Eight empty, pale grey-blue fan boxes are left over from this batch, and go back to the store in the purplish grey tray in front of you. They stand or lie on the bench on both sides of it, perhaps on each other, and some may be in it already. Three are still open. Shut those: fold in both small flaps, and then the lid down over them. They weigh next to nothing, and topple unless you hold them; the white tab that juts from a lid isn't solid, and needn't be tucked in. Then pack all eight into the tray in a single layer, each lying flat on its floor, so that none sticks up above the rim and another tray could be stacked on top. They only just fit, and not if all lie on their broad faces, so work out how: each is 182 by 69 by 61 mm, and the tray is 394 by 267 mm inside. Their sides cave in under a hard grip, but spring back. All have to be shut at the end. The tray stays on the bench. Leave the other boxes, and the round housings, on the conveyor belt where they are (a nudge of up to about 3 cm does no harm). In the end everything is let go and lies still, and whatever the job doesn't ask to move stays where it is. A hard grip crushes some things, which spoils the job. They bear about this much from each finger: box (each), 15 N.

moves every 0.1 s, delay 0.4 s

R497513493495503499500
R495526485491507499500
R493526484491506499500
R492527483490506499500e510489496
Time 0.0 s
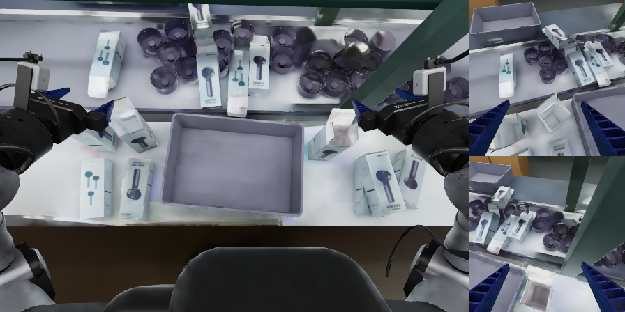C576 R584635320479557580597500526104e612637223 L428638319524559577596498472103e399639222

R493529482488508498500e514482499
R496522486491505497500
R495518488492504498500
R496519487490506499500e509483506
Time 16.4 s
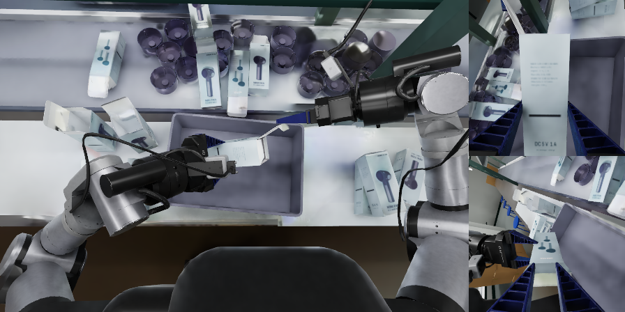C576 R531643305412547507546578542031e607628245 L503660291566564539515540409061e412647232

R495513483
R490516482
R492512486
R493507494
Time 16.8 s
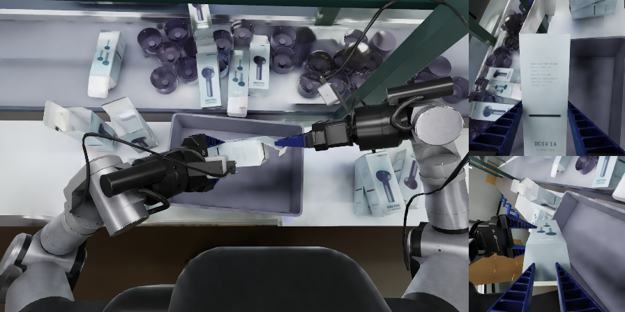C576 R530649295412547506545579542031e610632236 L503660291566564539515540409061e412647232

R491507498
R493505498
R497502499
R506497499
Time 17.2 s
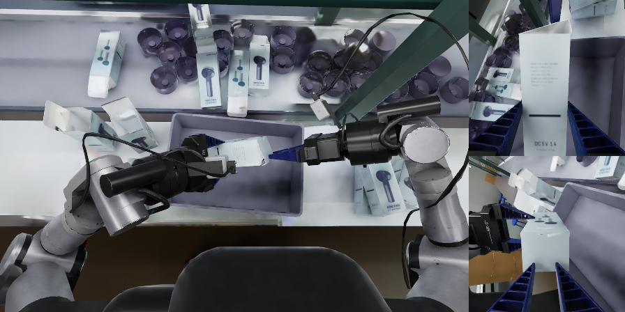C576 R527653289412548506546578542031e610636231 L503660291566564539515540409061e412647232

R512494499
R514493500
R512495500
R510496501
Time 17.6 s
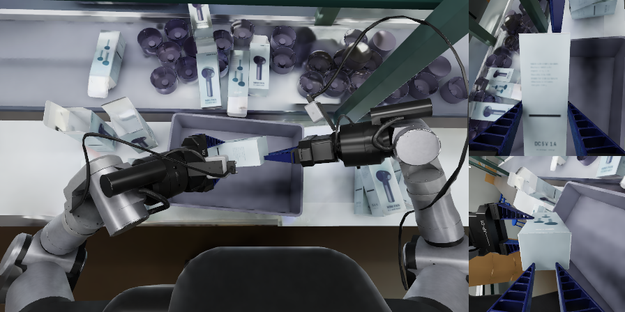C576 R525655289412548506545578542031e610636230 L503660291566564539515540409061e412647232

R508497501
R507497500
R507498500
R507498500
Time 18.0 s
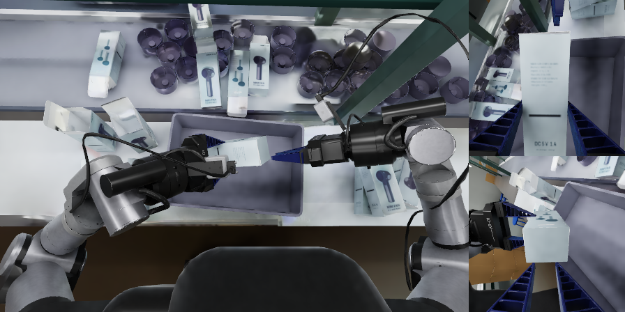C576 R529652288412547506545578542031e611635230 L503660291566564539515540409061e412647232

R506497500
R505498501
R503499501
R502500500
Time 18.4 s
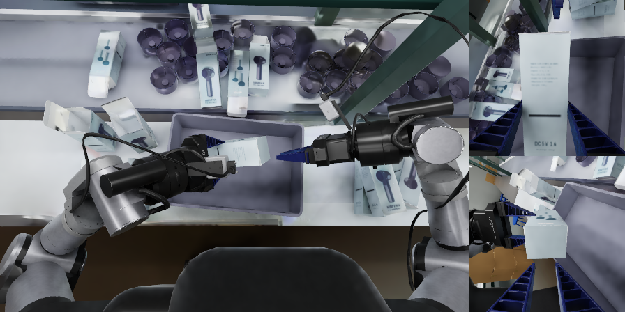C576 R532651288412547506545578542031e612634229 L503660291566564539515540409061e412647232

hold
hold
hold
hold
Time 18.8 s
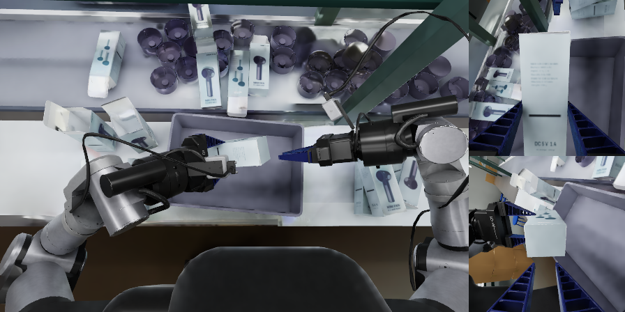C576 R533651288412548506546578542031e613633229 L503660291566564539515540409061e412647232

hold
R514508502499501495540 L495506507497501504500
R526516505499502490540 L490513514494502508500
R531519507499503488540 L486515519493502509500
R531518505499503488523 L487515518493503509500
R531519503499503488510 L487515519493502510500
R531519502498503488500 L487515518492502510500
R531519502498503488500 L488515517492502510500
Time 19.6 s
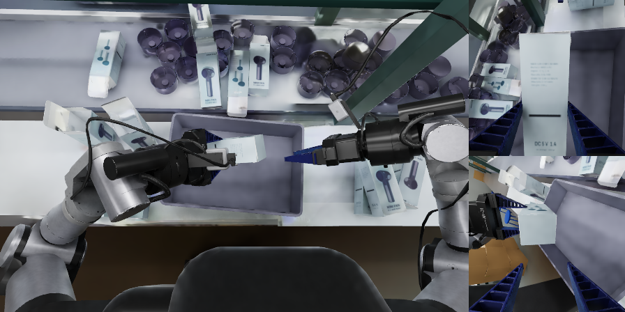C576 R540655289417556507554574540070e615630228 L500663294563570534510535407061e412644238

R531519501499503488500 L489514517493502509500
R532519500499503488500 L490513516493503509500
R519512499499502493500 L494508510495501506500
R519511499498502493500 L495507509495501506500
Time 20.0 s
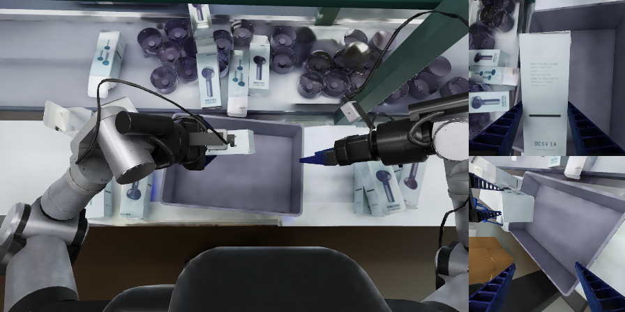C576 R553662291429570510568564537086e619626227 L495669302553582523502526403061e415638248

R527515499498502490500 L492511510493502508500e507480519
R532517499499503488500 L490512514492502509500e509476521
R519511498499502493500 L491508510496501506500
R518510498499501493500 L493507508495501505500
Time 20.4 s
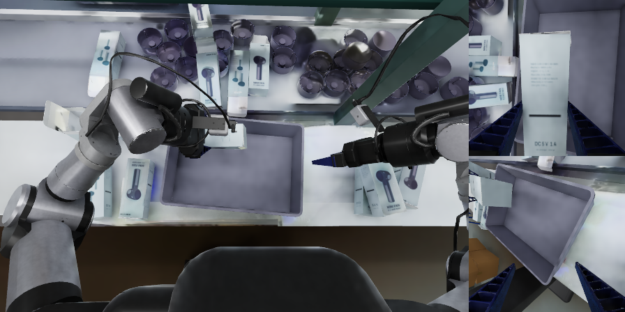C576 R564668291440579511577554533086e621622225 L492673307544589515497518402061e419633256

R528514498498502490500 L492510509493503508500
R534516497498503488500e506486497 L491510512493503509500e519477519
R534514497498503488500e506486498 L495506507495501505500e508481512
R534513496497503488500 L495502504
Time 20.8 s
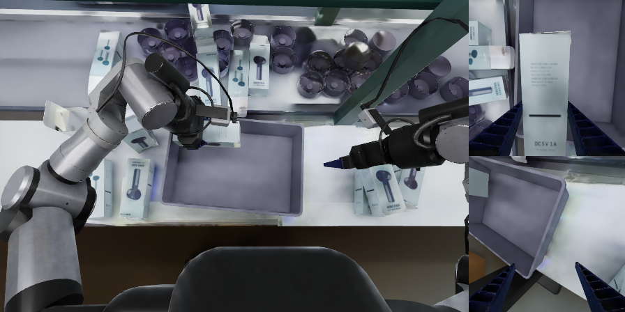C576 R575673290451587512585544530086e623619224 L489677311535593506493509401061e423626263

R533512497497503488500 L498501501
R534509499497502488500
R533507499496502488500 Le495492502
R530506500496502490500 Le495490502
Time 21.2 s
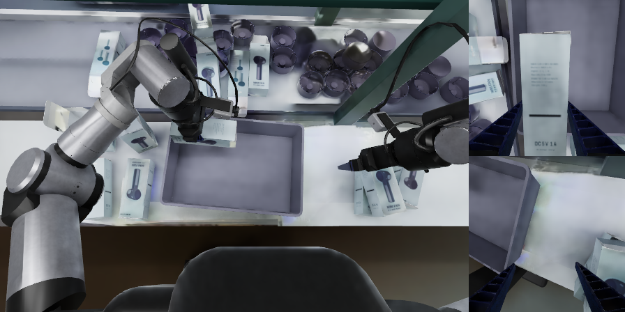C576 R588679289467594511592529526086e624614224 L487680314527596497489500401061e429620268

R518504500498501494500 L497501501
R515501501498501494500e501491505
R516500501497501494500e500490507
R515500502498502495500
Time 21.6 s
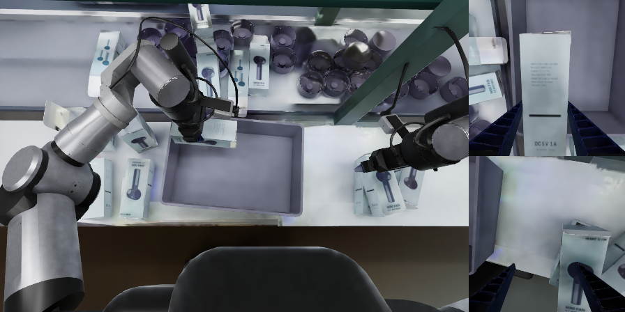C576 R602682289484598507597514522086e625611225 L487680314527596497489500401061e428619268

R513501501498501496500
R510500501498501496500 Le496491502
R508500501499501497500 Le496491502
R505501501e500492503 L498500501
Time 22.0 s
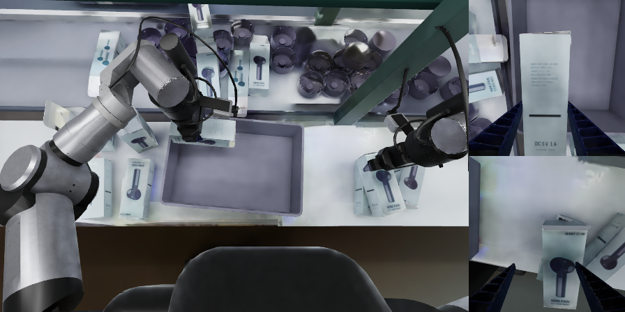C576 R609683289492600503598507520086e625609228 L487680314527596497490500401061e427618268

R506501501499500498500e501491504
R507500501499500497500
R506501500499500498500
R505501500499501498500
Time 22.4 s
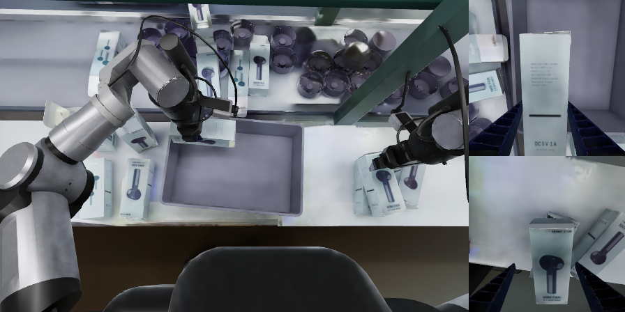C576 R613683289497600502598503519086e624608229 L486680315527596497490500401061e427616269

R503500500
hold
hold
hold
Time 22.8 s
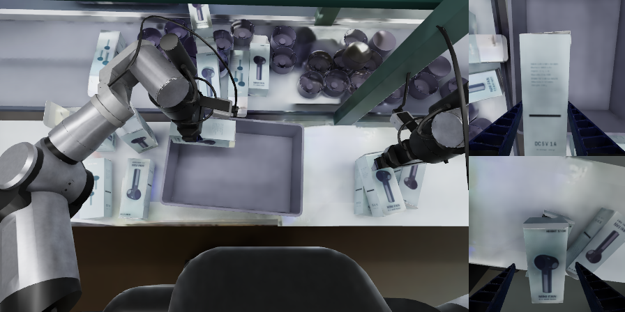C576 R615683289499600500598501519086e624606230 L486680314527596497490500401061e427616269

R500514500 L500515500
R499527500 L500530500
R498532499499500500495 L499538498500500501500
R499531499499500500495 L500537499
R499518499500500500494 L500537498
R500506499500500500494 L500537499
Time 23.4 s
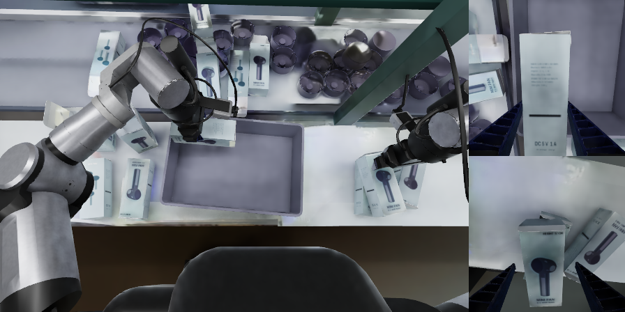C576 R616686290500600500598499518086e624608231 L487684315527596498490501401061e427617268

R500500501500500500494 L499527499
R500500501500500500494 L499517498
R500500500500500500494 L500507500500500501514
R500501500500500500494 L500503499
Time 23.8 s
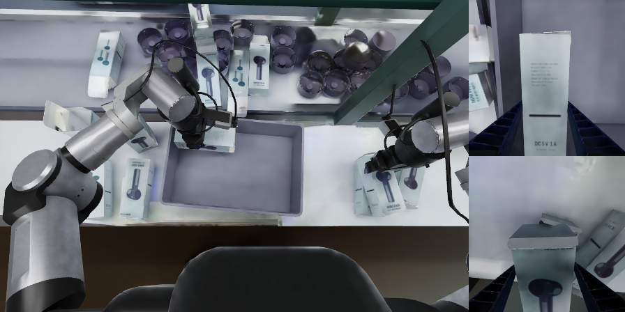C576 R615696290500600500598500518079e622613231 L487699315527596499489501401061e429623266

R500501500500500500494 L500500500500501500496
R500500500500500500494 L500500499499501500494
R500500500500500500494
R500500500500500500495 L501499499e499494503
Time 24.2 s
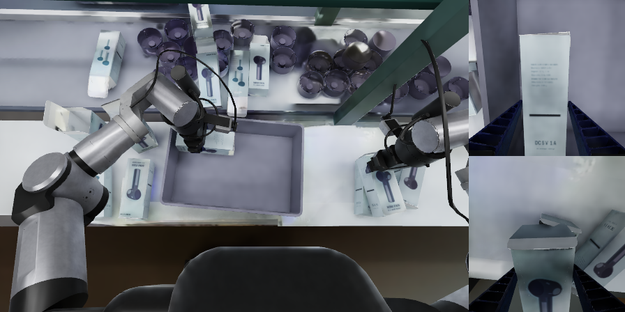C576 R615695290500600500598500518072e622613232 L487705315526596498490501401066e430626266

R500486500500500500495 L500493500e496491503
R500472500500500500507 L498487502
R493463507505504505500 L500470500
R484463511508508511500 L500455500
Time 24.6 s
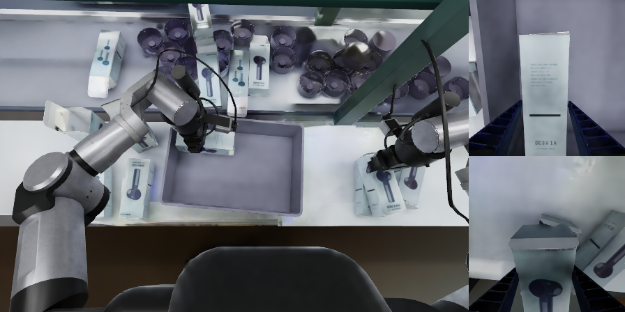C576 R615695290501600500598500518068e623612231 L487705315526596497489500401067e430625266

R478468510508510513500 L505456496499493496509
R473473510508510513500 L510466489497486493509
R470480508508508511500 L509473487496486493500
R468485506507507510500 L508475488496488494500
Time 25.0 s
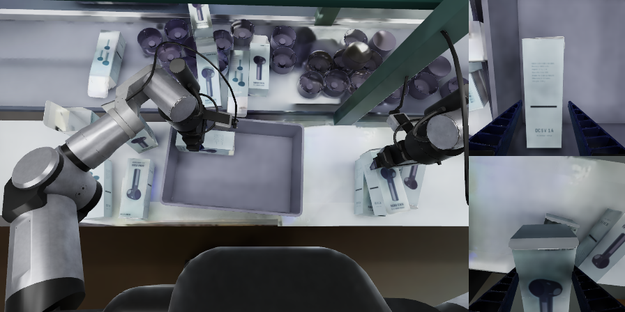C576 R612685291494600503599505514068e624608229 L486696314526597497489500401067e428621267

R474490504505505508500 L506481491497491495500
R474492504505505508500 L506482492498491495500
R468493504505506510500 L506480491497489494500
R467495503505505510500 L507479491497490494500
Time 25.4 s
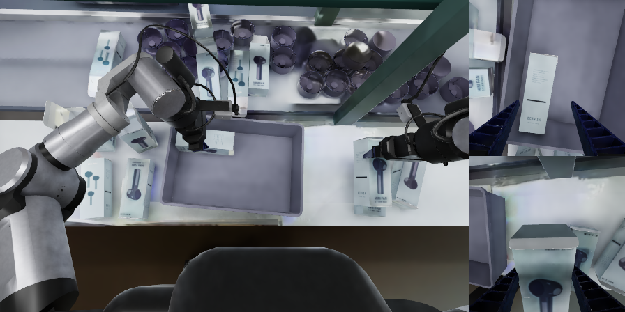C576 R602676295480597515598520502068e627604224 L489683311534594498506496400075e423617267

R466496504505505509500 L507480492497490495500
R464497503505505509500 L507480492497490495500
R464497503505504509500 L507479491497490494500
R464498503505504510500 L507479491498490494500
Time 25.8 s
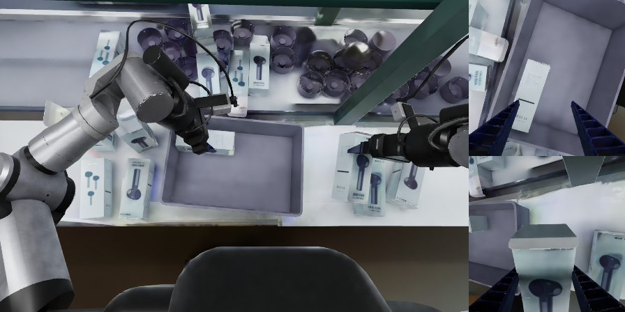C576 R588672297467591526593535495068e627606220 L492673307542591500524489403075e418616264

R464498503506505510500 L507480491498490495500
R464499502505505509500 L507480491497490495500e495503495
R478499501503502505500 L504488495498495496500e498504497
R477500500503503506500 L504488495499495496500
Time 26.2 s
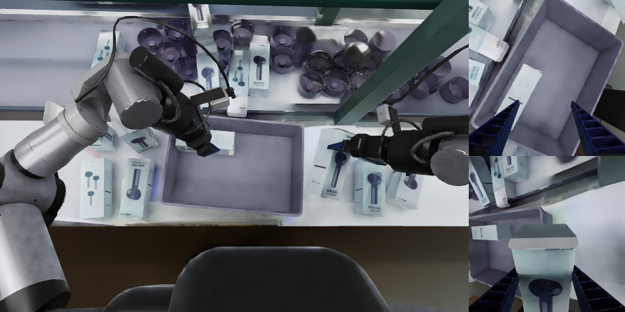C576 R576671298459585534588546491068e627610217 L495666304547588503537483408075e415615263

R469499502505505509500 L506482492497491495500
R463500500505504510500 L506478491497490495500
R464499501505505510500 L503488495499494497500
R463498501505505510500 L501497498
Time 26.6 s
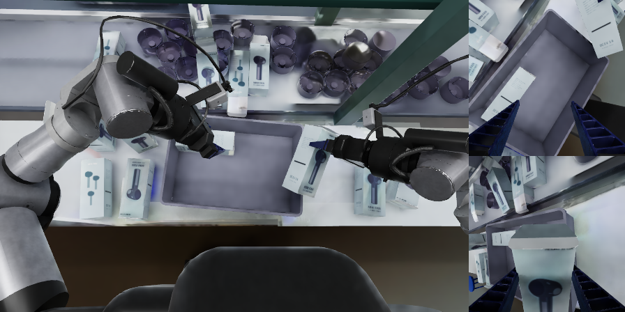C576 R563671300452577543581557489068e626616214 L497659301552585506547477415075e412615261

R466498500505505509500
R466496500506505510500e479534488
R464495500506506511500e473537485
R471496500504505509500
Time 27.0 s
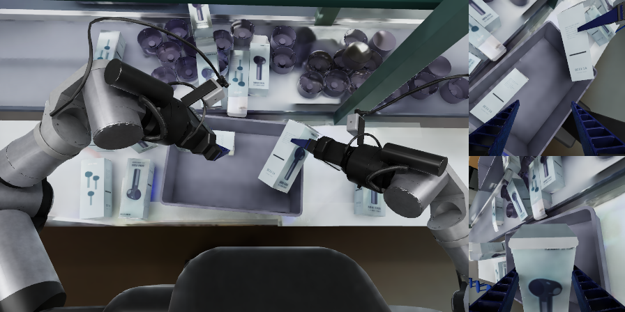C576 R548671302446564554571570488068e621626211 L499652298556582510556471422075e410614260

R474494500505504509500
R476493502506505509500
R477494500504505508500
R485495500502503505500
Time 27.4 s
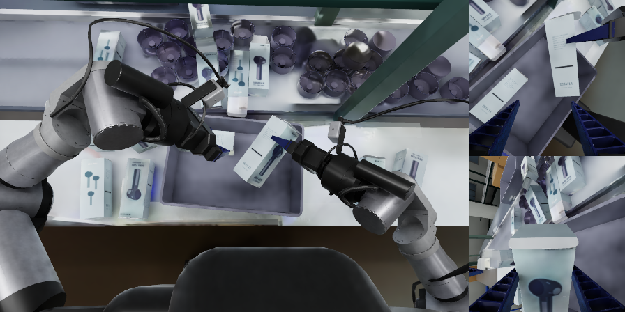C576 R534670303443552564559580488068e612640206 L499652298556582510556471422075e410615260

R489495499502502505500
R490494501503503505500
R490495500503503504500
R492495500502502504500
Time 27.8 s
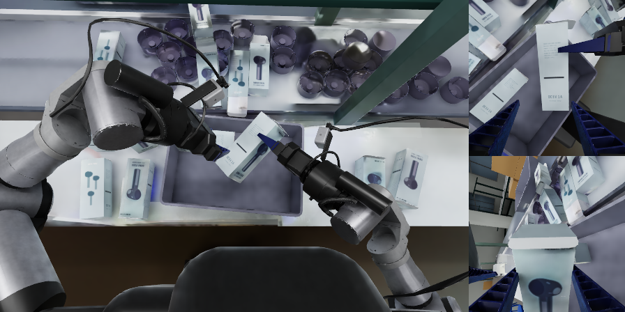C576 R525667304443541571550586491068e603648201 L499652298557582510556471422075e410615260

R494497499501502503500
R495497500501502502500
R494496500501501503500
R494496500502501503500
